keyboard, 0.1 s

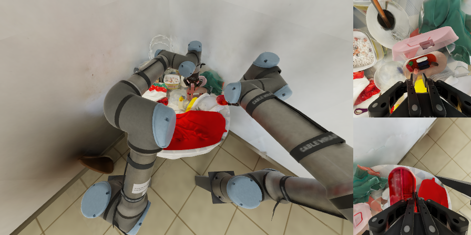R 358 571 399, 1 100 4, 6 4 -100, 5. L 139 642 583, 11 99 -3, 96 -11 -24, 31. Camera 762, 2 89 46, 100 -3 0

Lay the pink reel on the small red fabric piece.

R> x5 L> d1 f1 k1 q1 j1
